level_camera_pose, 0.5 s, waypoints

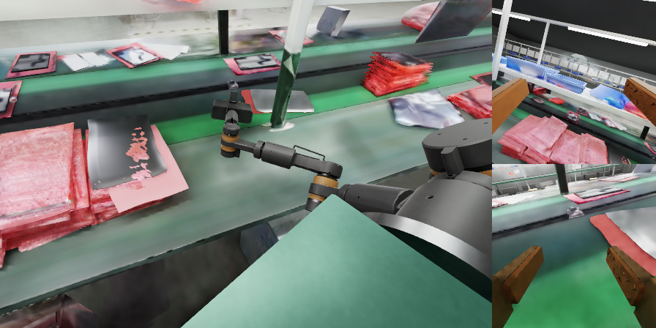R -19 547 811, -2 31 95, 100 9 -1, 48. L -494 -38 -246, -61 -28 74, 79 -30 54, 72. Base. Head -41 50. Camera 612, 5 75 66, 100 -6 0
R495637453498531595600509499048 L377490189439472574579470554072 B500500500 E500500

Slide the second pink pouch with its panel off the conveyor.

R513643474515546587599500483048 L377490188439472574579470554072 E500499
